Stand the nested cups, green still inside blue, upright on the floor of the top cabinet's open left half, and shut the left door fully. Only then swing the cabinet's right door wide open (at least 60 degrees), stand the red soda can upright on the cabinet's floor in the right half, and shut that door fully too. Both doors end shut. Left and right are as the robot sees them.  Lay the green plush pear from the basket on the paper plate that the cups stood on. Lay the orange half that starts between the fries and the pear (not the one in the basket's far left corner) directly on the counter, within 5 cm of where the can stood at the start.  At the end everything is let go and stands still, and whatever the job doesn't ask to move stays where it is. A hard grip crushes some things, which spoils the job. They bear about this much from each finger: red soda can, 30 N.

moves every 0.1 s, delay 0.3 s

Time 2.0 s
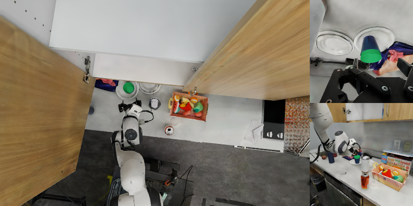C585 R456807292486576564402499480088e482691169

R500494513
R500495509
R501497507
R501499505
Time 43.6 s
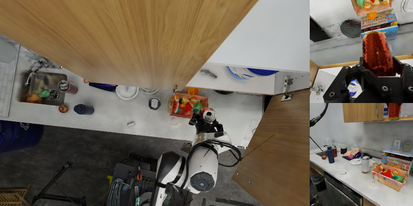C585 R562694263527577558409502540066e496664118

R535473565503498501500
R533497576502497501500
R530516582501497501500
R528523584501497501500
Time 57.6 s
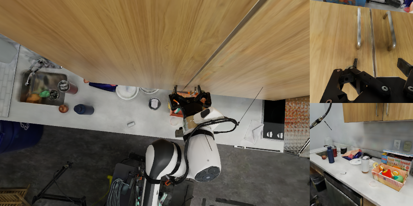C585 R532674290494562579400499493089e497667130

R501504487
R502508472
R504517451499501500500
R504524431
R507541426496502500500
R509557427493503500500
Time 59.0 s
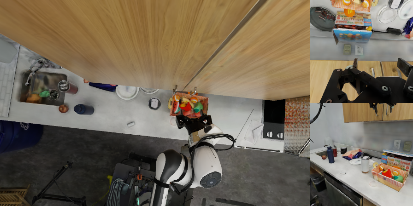C585 R544714267498578562400497500089e497665119

R527586504487508499495
R527585508487508499495
R528583514488507499493
R529580519489506499500
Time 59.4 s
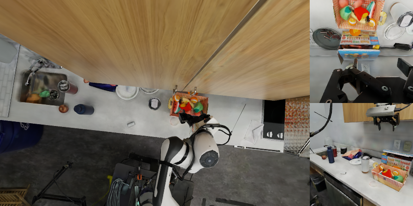C585 R551741268501587549400497506087e500667131

R530579525490505499493
R530578529491504499500
R530578533492504499492
R529578536493503500495
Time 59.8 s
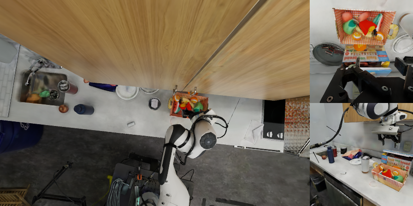C585 R558767272502593537400498509079e504674147

R527575536494503500492
R526571536494503501500
R521557530495503502495
R517544526496503502500
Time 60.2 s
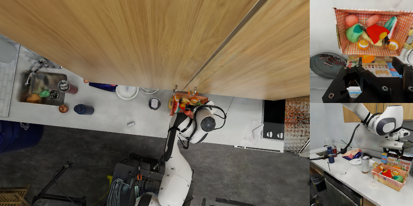C585 R565791280504596528401501510070e509688163

R511523518498504502500
R507508511500504502500
R504497505501504502500
R502493501501504502500
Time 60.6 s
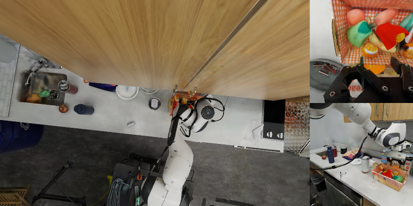C585 R570808288504597523400502509064e513701174

R500492498500504503500
R499494497500504503500
R500495496500503502500
R500497496
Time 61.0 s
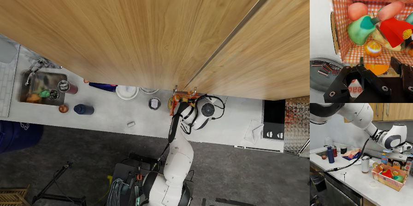C585 R571809290504597524401501510064e515705176

R499497495
R498497496
R497497496
R497499496
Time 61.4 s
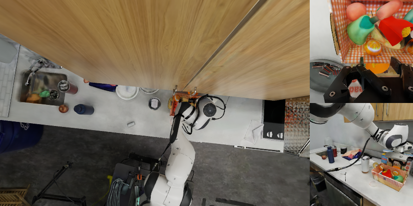C585 R572808290503597524401499513064e516705176

R498500496
R499501496
R499501497
R500501498
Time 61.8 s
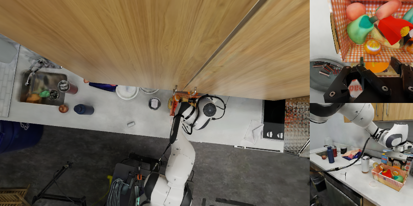C585 R571807290503597524401500513064e516705175

hold
hold
hold
hold
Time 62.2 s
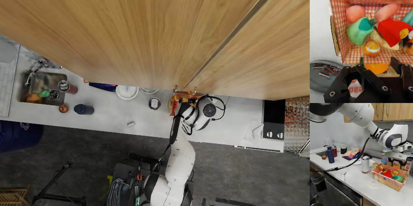C585 R571808289502597523401499513064e516704175

hold
hold
hold
hold
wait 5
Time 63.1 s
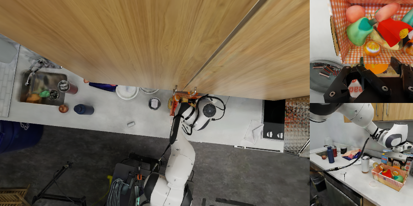C585 R571808289503597524401499513064e516704175

R500511503495500500500
R500521506491500501500
R501534509488500502500
R503543515487501502500
R506547517491502501500
R507548518494502500500
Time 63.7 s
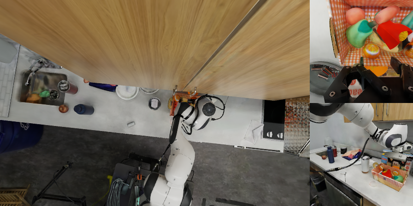C585 R570810288501598518401499511064e516707177

R507541515497502500500
R506534513498502500500
R506520510
R506510509
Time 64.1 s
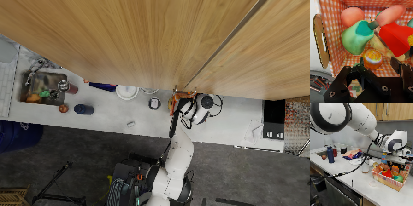C585 R570823290501599511401499511064e517718181

R505504507
R505502505
R504502504499503501460
R504503503499503501460
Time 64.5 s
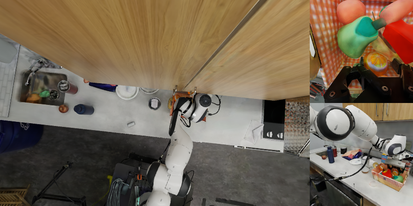C585 R570828292501599511401500511064e518724183

R504502504499502500460
R504501505500501500460
R503502505500500500460
R503501504501500499460
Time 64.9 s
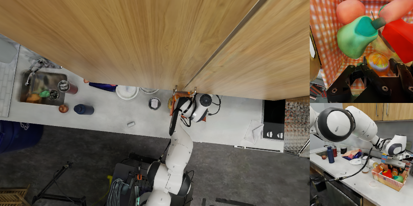C585 R570828292501600510401499513046e519725183

R502501503501500499460
R500501502
R500501502
R500501502
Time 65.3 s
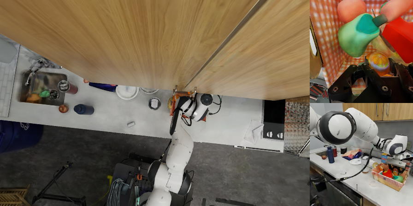C585 R571828292501600509401499513046e519727184

hold
hold
hold
hold
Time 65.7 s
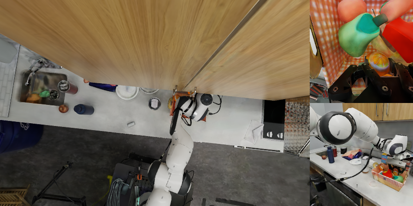C585 R571828292501600509401500513046e519727184

hold
hold
hold
hold
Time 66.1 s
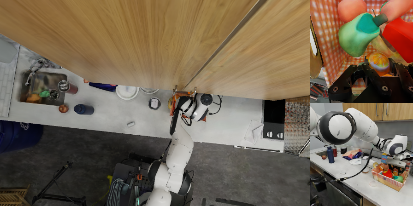C585 R571828292501600509401500513046e519726184

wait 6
R499488501
R499475499
R499460497503500499490
R498445495506500499490
R496430491512500499490
R493421487518500499490
R488417477518499499490
R480417468516498501490
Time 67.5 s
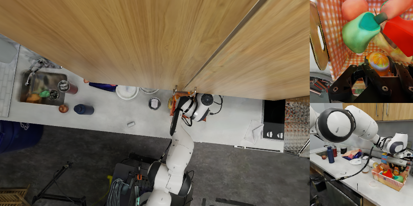C585 R573821293503599513401502514046e518721182

R473421455510497503490
R467427444504497504490
R454444431500497504490
R442458423498497504490
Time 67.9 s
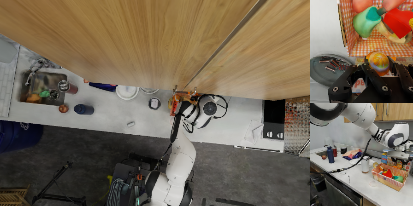C585 R576801292508595529401504515046e516703174

R429476416495496504490
R422487411494497503490
R421493408494498503490
R422494407494499503490
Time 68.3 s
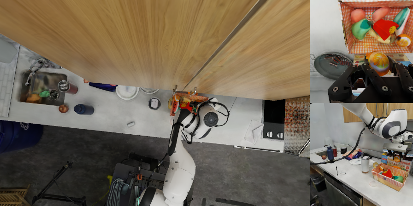C585 R567788279505596529401501514046e510686162

R423494406494500503490
R425493406495500502490
R430505413495500502490
R435518419495500502490
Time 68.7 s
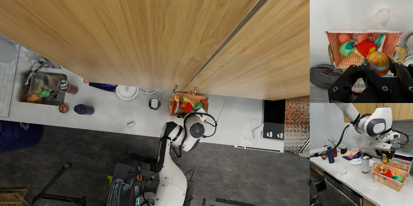C585 R550788263504597523401501513046e504676150

R450538437495500503490
R465553455495500503490
R478563470496500502490
R485569480496500502490
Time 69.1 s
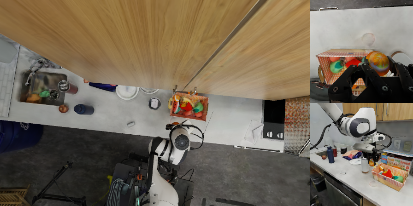C585 R531793242503599516401501513046e499669138

R487567487496500502490
R488563491497500503490
R490549494498500503490
R493536497
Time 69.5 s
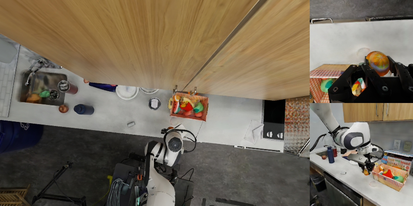C585 R528812237503599512401502513046e499672144

R496522498
R497512497
R497503495
R496498494
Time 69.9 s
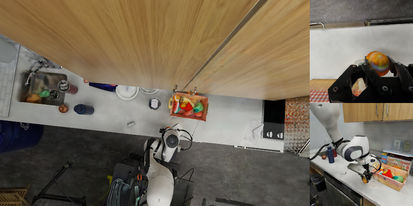C585 R526827236503599510401501515046e500678155

R495495493
R495495492
R494495492
R494496492
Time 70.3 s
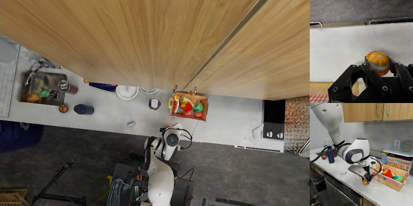C585 R527829237503599510401501515046e501680158

R495495491
R496495491
R496495491
R497495492
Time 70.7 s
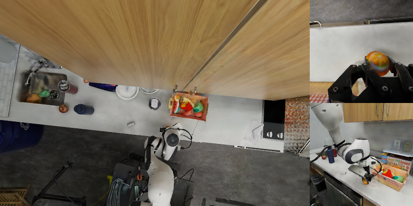C585 R527829237502599510401500514046e501680158

R498496494
R499497497
R500498499
hold
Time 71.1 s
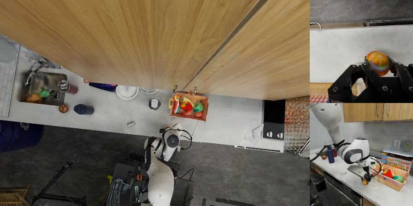C585 R526829235501599510401499513046e501680157

hold
hold
hold
R500501501500500500525
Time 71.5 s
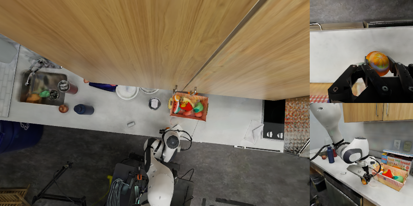C585 R526828235501599510401499513046e501679156

R500501501500500500525
R500501501500500500525
R500501501500500500518
R500501501500500500509
hold
